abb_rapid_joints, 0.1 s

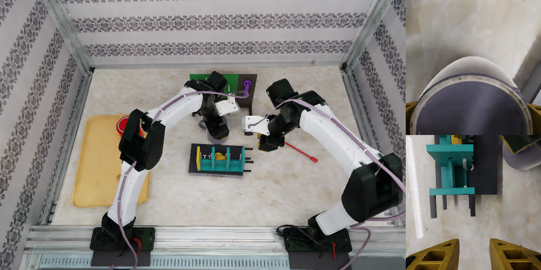R joints 24 87 75 -64 -17 -61, 269 -135 164, 9 36 -93, 100 -7 7, 25. L joints -35 128 108 -55 10 32, 392 -1 70, 11 -28 -95, -93 -38 0, 82. Camera -185 17 963, 51 3 -86, 1 -100 -3
T_ROB_R: MoveAbsJ [23.9,87.1,74.7,-63.8,-17.2,-61.5], vmax, fine, tool0;
T_ROB_R: g_MoveTo 24.8;
T_ROB_L: MoveAbsJ [-35.0,128.4,108.4,-54.9,10.3,32.0], vmax, fine, tool0;
T_ROB_L: g_MoveTo 81.8;

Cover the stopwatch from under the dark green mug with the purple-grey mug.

T_ROB_R: g_MoveTo 24.0;
T_ROB_L: MoveAbsJ [-34.9,124.7,109.3,-57.3,10.4,31.8], vmax, fine, tool0;
T_ROB_L: g_MoveTo 75.1;
